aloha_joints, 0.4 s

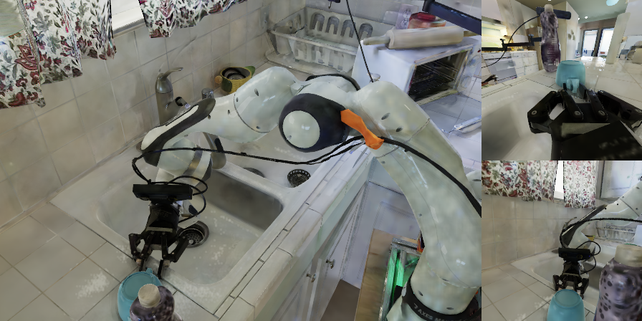R joints -15 53 9 -87 59 81 39, 571 183 14, -34 94 -9, 94 34 0, 37. Camera 194 579 733, 30 -72 -62, -92 -39 0
[-0.257, 0.929, 0.161, -1.512, 1.032, 1.417, 0.680, 0.42]

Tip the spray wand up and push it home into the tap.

[-0.274, 0.927, 0.160, -1.496, 1.030, 1.395, 0.694, 0.42]
